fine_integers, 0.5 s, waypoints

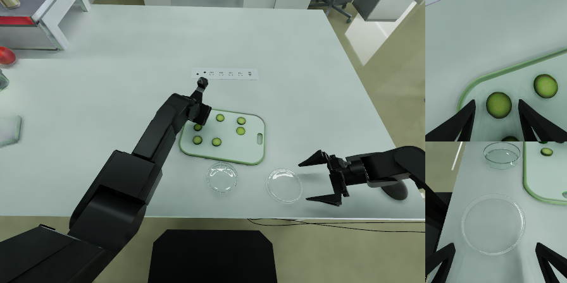R 391 -260 46, 1 79 -62, 100 -1 0, 98. L 648 59 29, 52 -27 -81, -47 -88 0, 52. Base. Camera 218 22 577, 49 -1 -87, 1 -100 2
39145,-26007,4563,-16842,-16761,-8224,9842,64823,5885,2866,27744,-6868,8940,5177,0,0,0

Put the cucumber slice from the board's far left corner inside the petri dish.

39145,-26007,4563,-16854,-16759,-8220,9998,64850,5944,2218,27773,-6898,8868,5173,0,0,1
